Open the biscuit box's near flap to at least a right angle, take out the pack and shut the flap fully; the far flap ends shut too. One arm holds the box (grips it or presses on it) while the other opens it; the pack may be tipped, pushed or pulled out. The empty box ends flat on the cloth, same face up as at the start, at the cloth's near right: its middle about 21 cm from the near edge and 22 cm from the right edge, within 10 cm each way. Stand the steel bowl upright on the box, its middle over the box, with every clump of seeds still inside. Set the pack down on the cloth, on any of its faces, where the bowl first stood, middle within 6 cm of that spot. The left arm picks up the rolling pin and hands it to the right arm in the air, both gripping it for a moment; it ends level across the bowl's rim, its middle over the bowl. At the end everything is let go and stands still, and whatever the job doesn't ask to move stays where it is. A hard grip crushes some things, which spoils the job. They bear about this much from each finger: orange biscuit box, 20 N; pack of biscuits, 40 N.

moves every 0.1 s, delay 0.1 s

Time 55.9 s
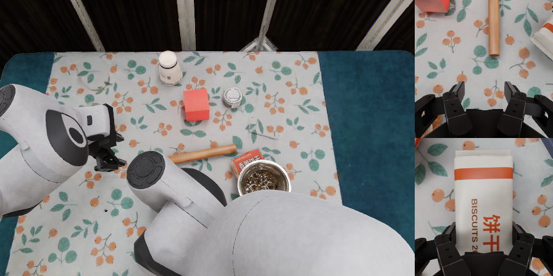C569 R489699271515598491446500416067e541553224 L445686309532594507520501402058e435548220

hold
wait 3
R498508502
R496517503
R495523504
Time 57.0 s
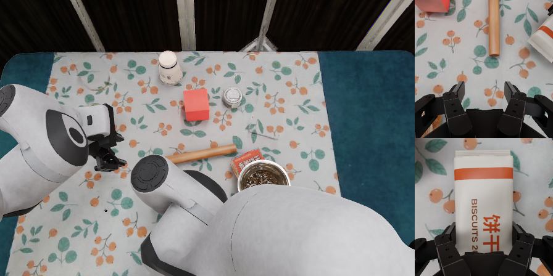C569 R489704271515599492447501415067e540554227 L445686309532594507520501402058e435548220

R492516505
R492513506500501500518
R492510505500501500518
R492508505500501500518
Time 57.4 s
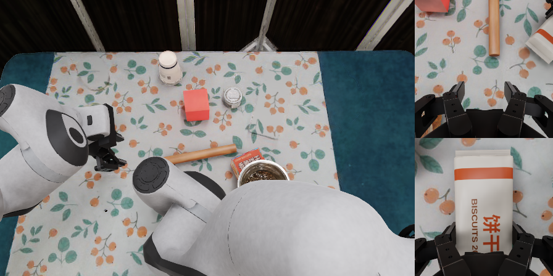C569 R489706271515599491447500415070e540556229 L445686309532594507520501402058e435548220

R493508505500501499513
R495494503
R497480500
R501465499 L517503499
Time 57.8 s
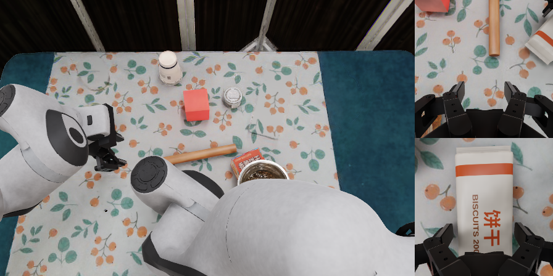C569 R488706272514599492447501415085e539556228 L445686309532594507520500402058e435548220

R505453497 L534506499
R510439513501491508495 L548509499
R515431528503483516495 L554513500
R523430542505477521491 L548519500
